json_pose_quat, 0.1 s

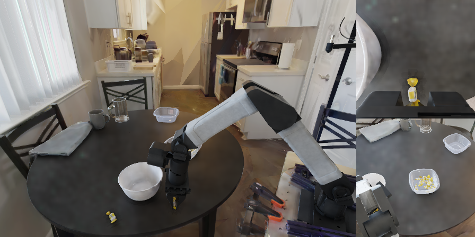R 407 196 33, 19 -11 -98, -82 -57 -9, 9. Camera 134 573 560, 52 -75 -41, -83 -56 0
{"arm": {"position": [0.407, 0.196, 0.033], "rotation": [0.004, 0.878, -0.466, 0.109], "gripper": 0.009}}

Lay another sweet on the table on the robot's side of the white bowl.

{"arm": {"position": [0.410, 0.198, 0.027], "rotation": [0.008, 0.876, -0.468, 0.114], "gripper": 0.007}}
